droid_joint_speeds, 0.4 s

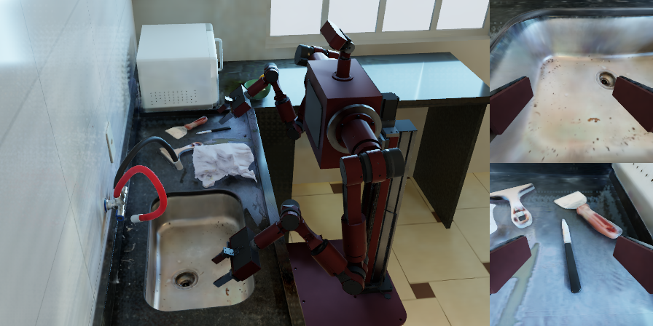R joints 104 -75 -60 -139 29 108 -9, 390 -445 235, 77 -1 -64, 0 -100 2, 92. L joints -82 -85 114 -145 18 88 -17, 463 424 166, 77 0 -64, -1 -100 -2, 92. Camera 502 1559 1351, -9 -82 -56, -99 11 0

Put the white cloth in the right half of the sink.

[0.17, -0.45, 0.68, 0.00, 0.08, 0.39, -0.94, 0.00, 0.00, 0.00, 0.00, 0.00, 0.00, 0.00, 0.00, 0.00]
